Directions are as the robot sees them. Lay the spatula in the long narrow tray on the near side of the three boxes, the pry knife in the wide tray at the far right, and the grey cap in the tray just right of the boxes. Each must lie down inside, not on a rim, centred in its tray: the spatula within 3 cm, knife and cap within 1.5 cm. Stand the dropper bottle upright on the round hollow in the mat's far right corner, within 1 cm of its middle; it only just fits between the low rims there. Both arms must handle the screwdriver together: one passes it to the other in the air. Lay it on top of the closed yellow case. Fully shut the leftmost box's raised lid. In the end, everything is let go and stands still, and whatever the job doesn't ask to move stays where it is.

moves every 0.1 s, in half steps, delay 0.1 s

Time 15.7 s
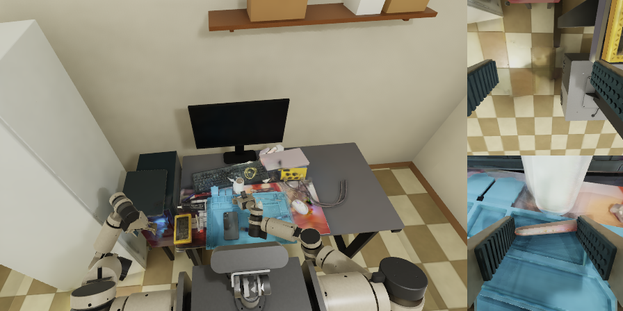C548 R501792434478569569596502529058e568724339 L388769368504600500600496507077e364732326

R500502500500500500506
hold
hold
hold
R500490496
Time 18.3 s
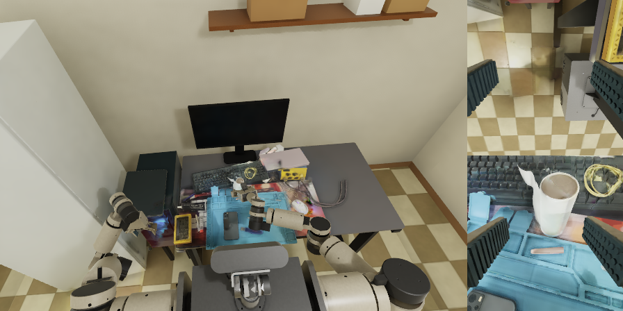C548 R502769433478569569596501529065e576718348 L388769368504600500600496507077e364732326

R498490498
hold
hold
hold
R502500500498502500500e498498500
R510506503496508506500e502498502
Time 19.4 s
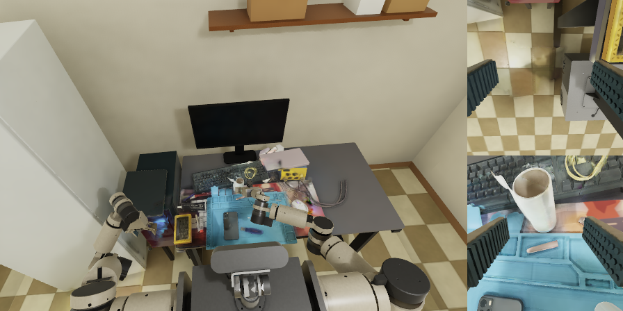C548 R508772433479575563598520508065e580719350 L388769368504600500600496507077e364732326

R550530502471546534500e529502510
R550530500469550534500e529502510
R550526500469552536500e533502510
R552526496469554538500e541504511
R553524494467558538500e541504509
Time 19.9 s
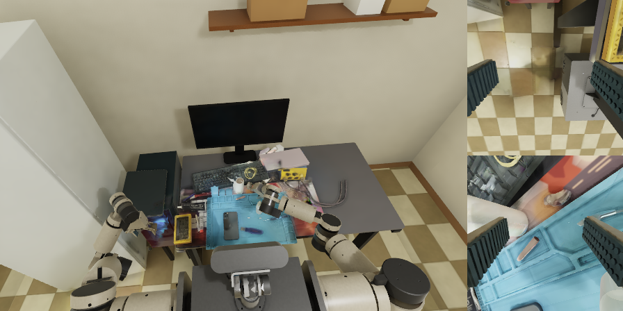C548 R522780433479584550577546455065e588719352 L388769368504600500600496507077e364732326

R549520493467558536500e537502509
R545516491467558536500e540502507
R541512491467558536500e540502507
R541508491467556534500e538502505
R535504490468554532500e536502503
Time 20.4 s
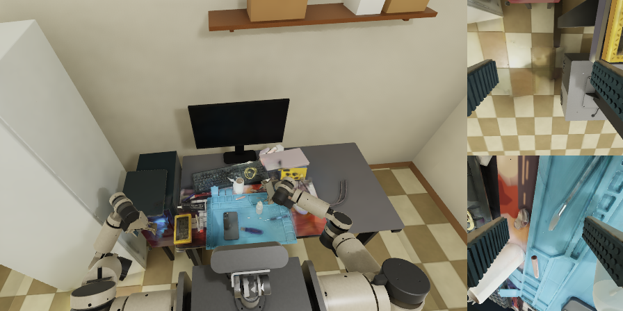C548 R536785430471589534514539409065e600720355 L388769368504600500600496507077e364732326

R531502492470552528500e534500502
R529498492472548526500e534500502
R525494492474542524500e532502500
R521494493476536520500e526502500
R514494495481532519500e522500500
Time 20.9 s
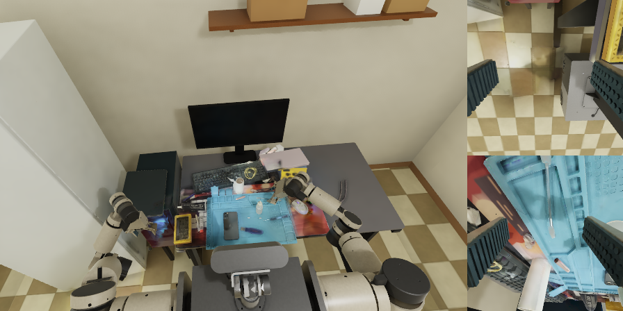C548 R543785428462589525466512407065e609721355 L388769368504600500600496507077e364732326

R512494497485526515500e520500499
R510496497487518509500e512500499
R504498498494510506500e504500500
Re502500500
hold
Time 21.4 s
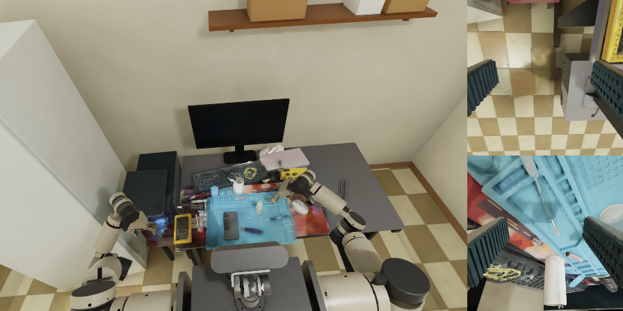C548 R545784427458588524452501412065e612721355 L388769368504600500600496507077e364732326

hold
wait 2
R500500498498500500494
R500500498500500500494
R498498500500500500489
R500500500498500500489
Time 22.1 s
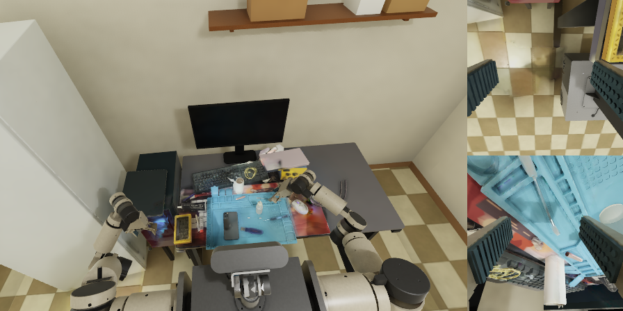C548 R545784427458588523451500413058e613721355 L388769368504600500600496507077e364732326

R500500500500498500489
R500500500500500500489
R500500500500500500489
R500500500500500500489
R500500500500500500489
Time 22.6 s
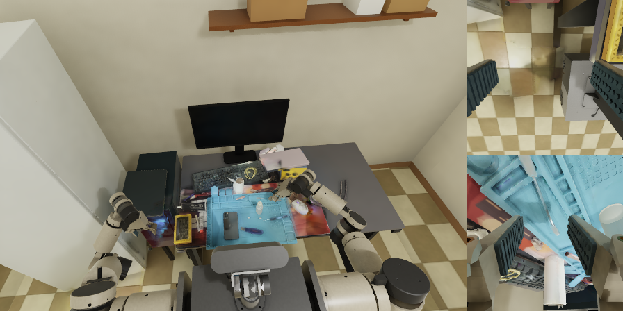C548 R545783427458588523452500412038e612721355 L388769368504600500600496507077e364732326

R500500500500500500489
R500500500500500500489
R500500500500500500489
R500500500500500500489
R500500500500500500490
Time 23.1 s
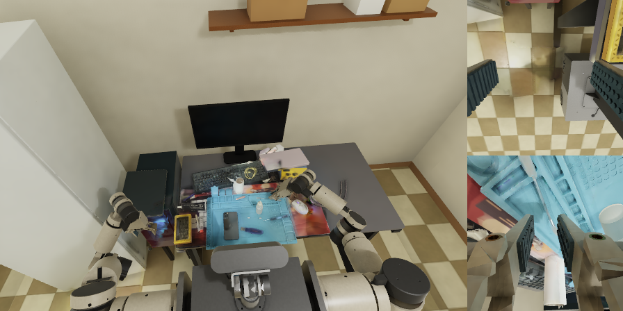C548 R545784427458588523452500412018e612721355 L388769368504600500600496507077e364732326

R500500500500500500494
hold
hold
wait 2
R496512502
R492522503
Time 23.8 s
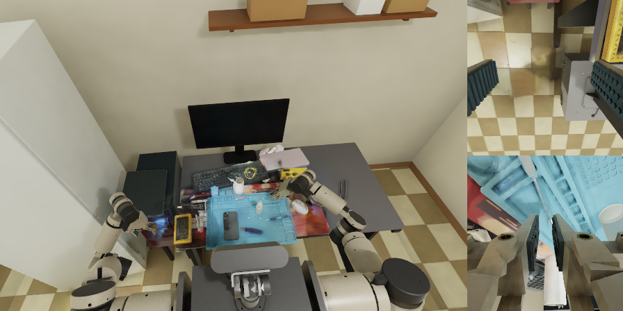C548 R544785427458588523452500412012e612721355 L388769368504600500600496507077e364732326

R492524503
R496514502
R494514502
R492524503e474514492
R492526503e471516492
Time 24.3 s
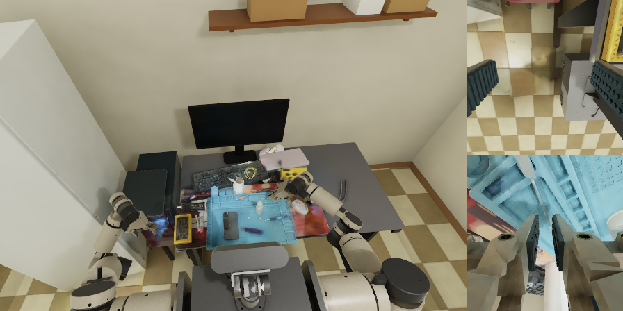C548 R543789428458588523452500412012e609722355 L388769368504600500600496507077e364732326

R492514501
R496504500
R498504500
R498504500
R498504500
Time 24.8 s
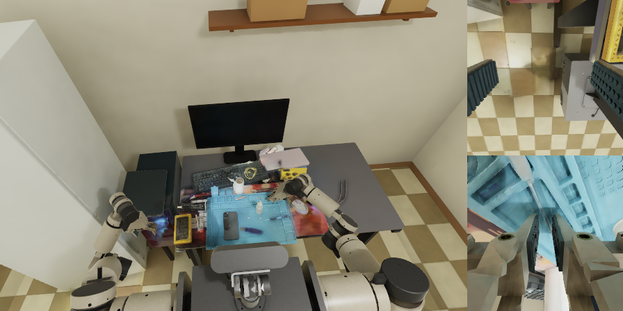C548 R542792429458588523452500412012e605724354 L388769368504600500600496507077e364732326

R500502500500500500495
R500500500500500500495
R500500500500500500495
R500500500500500500495
hold
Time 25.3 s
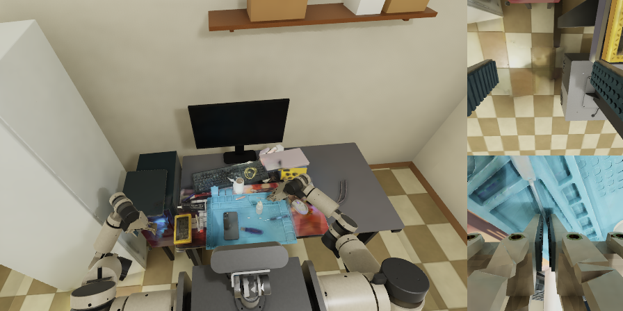C548 R542793429458588523452500412003e605723354 L388769368504600500600496507077e364732326

hold
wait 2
R500488500500500500504
R500476500
R500474502
R500474502e496500500
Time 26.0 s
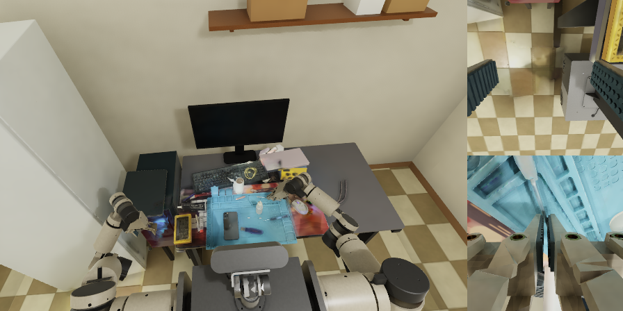C548 R541789429458588523452500412003e605723354 L388769368504600500600496507077e364732326

R500472500e494502500
R496482500
R500482502
R500474500
R500472500
